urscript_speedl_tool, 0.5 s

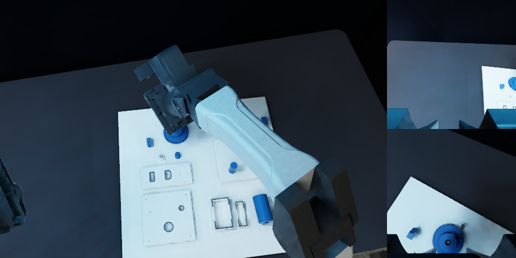R -33 696 342, -29 87 40, 81 -1 59, 45. L -287 518 126, -19 63 75, 97 1 23, 31. Camera 769, 0 91 42, 100 0 0

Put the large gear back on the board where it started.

speedl(in_tool([-0.004, -0.005, 0.039, 0.00, -0.01, 0.00]), a=5) # right
rq_move(99) # right
speedl(in_tool([0.000, 0.000, 0.000, 0.00, 0.00, 0.00]), a=5) # left
rq_move(147) # left
